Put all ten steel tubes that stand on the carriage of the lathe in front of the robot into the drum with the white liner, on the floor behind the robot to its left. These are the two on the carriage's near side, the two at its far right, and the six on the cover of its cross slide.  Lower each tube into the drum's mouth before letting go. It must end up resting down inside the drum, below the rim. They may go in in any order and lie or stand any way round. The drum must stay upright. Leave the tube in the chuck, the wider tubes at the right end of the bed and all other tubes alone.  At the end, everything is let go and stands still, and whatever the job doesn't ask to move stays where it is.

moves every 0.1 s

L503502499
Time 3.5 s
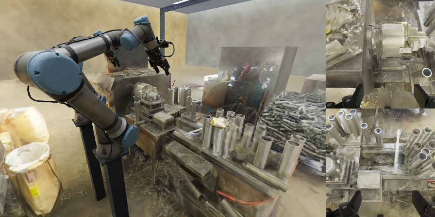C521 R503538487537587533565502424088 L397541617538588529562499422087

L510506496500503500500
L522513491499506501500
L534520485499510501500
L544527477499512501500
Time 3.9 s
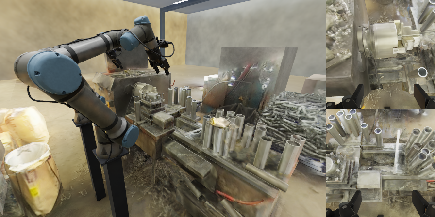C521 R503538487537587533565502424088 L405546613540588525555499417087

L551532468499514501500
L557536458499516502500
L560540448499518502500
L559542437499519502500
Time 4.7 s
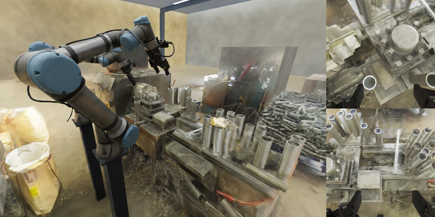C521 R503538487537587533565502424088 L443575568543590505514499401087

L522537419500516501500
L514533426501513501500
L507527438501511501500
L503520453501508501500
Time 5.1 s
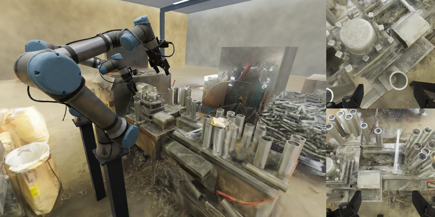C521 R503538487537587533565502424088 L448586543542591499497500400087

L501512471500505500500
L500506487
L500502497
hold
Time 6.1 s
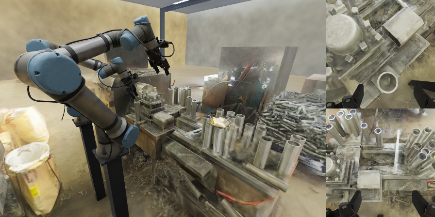C521 R503538487537587533565502424088 L449592537542591498494500400087

L502514499
L502513500
L501510500
L501509500
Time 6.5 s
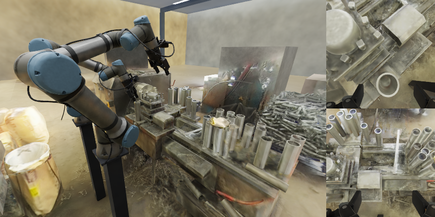C521 R503538487537587533565502424088 L449597537542591498494500400087

L501508500
L501509499
L501508500
L501508500
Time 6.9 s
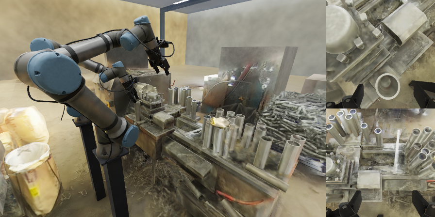C521 R503538487537587533565502424088 L450599537542591498494500400087

L501506500
L500506500
L500505500
L500505500
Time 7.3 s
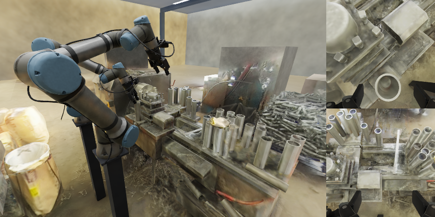C521 R503538487537587533565502424088 L450601537542591498494500400087

L501505500
L500505500
L500504500
L500503500
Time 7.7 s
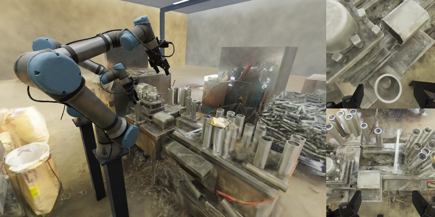C521 R503538487537587533565502424088 L450602537542591498494500400087

L500503500
L500504500
L500504500
L501504500
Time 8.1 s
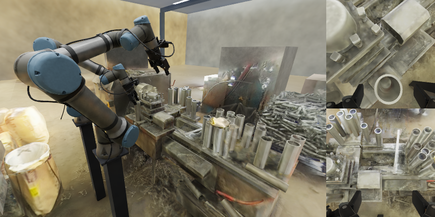C521 R503538487537587533565502424088 L450603537542591498494500400087

L500503500
L500503500
L500503500
L501503500
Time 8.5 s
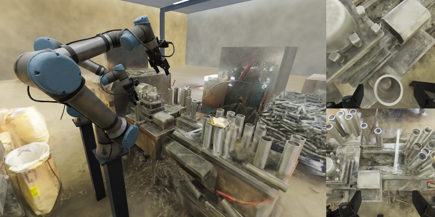C521 R503538487537587533565502424088 L451604537542591498494500400087

L500503500
L500502500
hold
hold
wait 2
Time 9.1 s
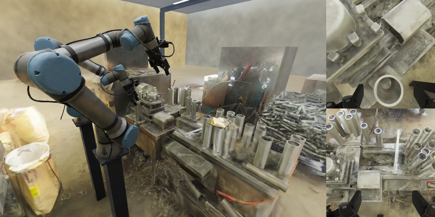C521 R503538487537587533565502424088 L451605537542591498494500400087

L500500500500500500460
L500500500500500500460
L500499500500500500460
L500499500500500500460
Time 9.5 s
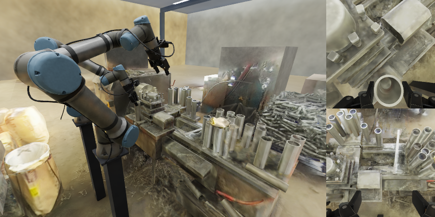C521 R503538487537587533565502424088 L451605537542591498494500400049

L500499500500500500460
L500498500500500500460
L500498500500500500460
L500498500500500500460
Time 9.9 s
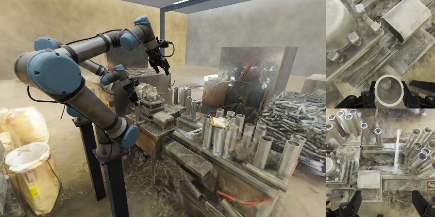C521 R503538487537587533565502424088 L450605537542591498494500400046

L501498500
L500498500
L500495500
L500492500
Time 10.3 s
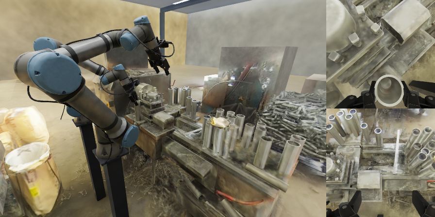C521 R503538487537587533565502424088 L451604537542591498494500400046

L500479501
L499467501
L490453511500498500490
L482448520500496500490
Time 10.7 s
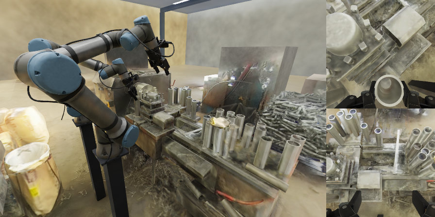C521 R503538487537587533565502424088 L449591539542591498496500400046

L472449532500493500490
L468454536500492500490
L464460541500491500490
L463461541500490499490
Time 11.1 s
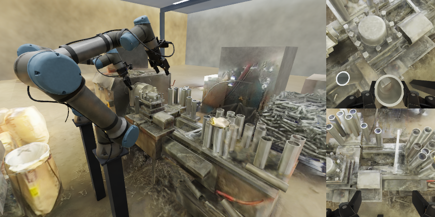C521 R503538487537587533565502424088 L437575552542591503506500400046

L463463542500489499490
L462463542500488500490
L462464543500487500490
L461464542500486500490
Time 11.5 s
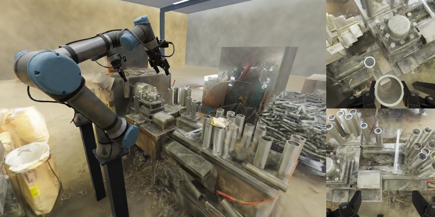C521 R503538487537587533565502424088 L423561568541591509522500402046

L462465543500486500490
L462464543500485500490
L462465543500484500490
L461465542500483500490
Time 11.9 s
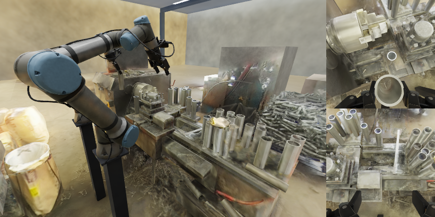C521 R503538487537587533565502424088 L408548584538591517541500409046

L461465543500483500490
L461465543500483500490
L461465543500482500490
L462465543500481500490
